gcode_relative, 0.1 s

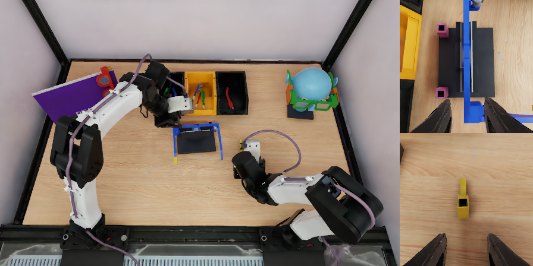R 271 -175 37, 78 2 -63, 5 -100 3, 36. L 353 56 141, 3 -50 -86, -100 -9 1, 29. Camera -164 -6 964, 50 -1 -87, 0 -100 1

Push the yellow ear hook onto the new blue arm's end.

T1 G91 G1 X4.2 Y0.8 Z-3.0 A0.0 B-0.2 C0.1 S35.7
T2 G91 G1 X0.0 Y0.0 Z0.0 A0.0 B0.0 C0.0 S29.8
